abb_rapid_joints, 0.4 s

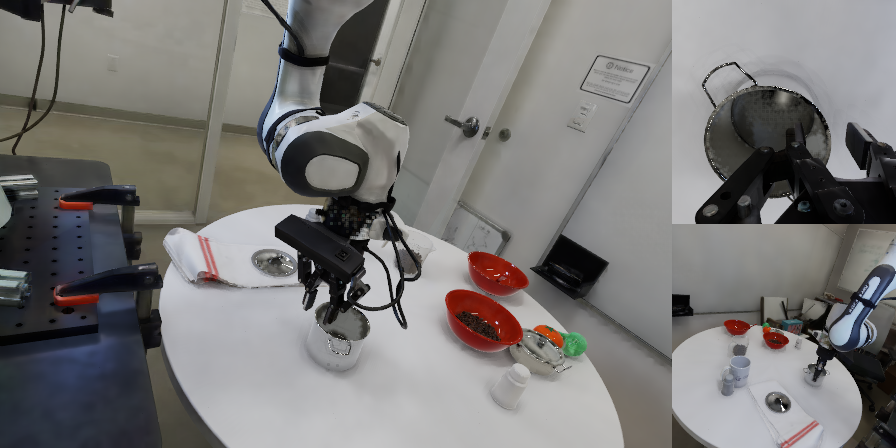R joints -12 42 0 -132 -3 174 -32, 476 -91 57, 0 0 -100, -41 91 0, 41. Camera 123 -516 476, 56 72 -42, 83 -48 28
MoveAbsJ [-11.5,42.3,-0.3,-131.5,-3.2,174.4,-32.4], vmax, fine, tool0;
g_MoveTo 40.5;

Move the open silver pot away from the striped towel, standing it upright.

MoveAbsJ [-11.3,42.7,-0.5,-131.1,-3.2,174.5,-32.3], vmax, fine, tool0;
g_MoveTo 39.6;
